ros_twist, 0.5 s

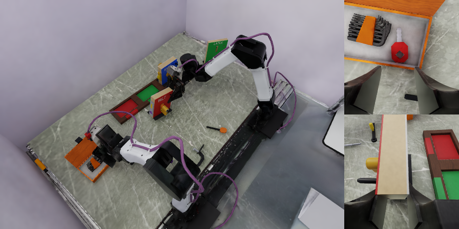R 393 -16 92, 9 98 -15, 99 -10 -3, 30. L 383 349 53, 59 16 -79, 25 -97 -1, 57. Camera -47 446 939, 36 -41 -84, -75 -67 0

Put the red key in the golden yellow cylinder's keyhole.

right_twist: {linear: {x: 0.000, y: 0.000, z: 0.000}, angular: {x: -0.01, y: 0.00, z: 0.00}}
right_gripper: {position: 0.000}
left_twist: {linear: {x: 0.000, y: 0.000, z: 0.001}, angular: {x: 0.00, y: 0.00, z: 0.00}}
left_gripper: {position: 0.056}
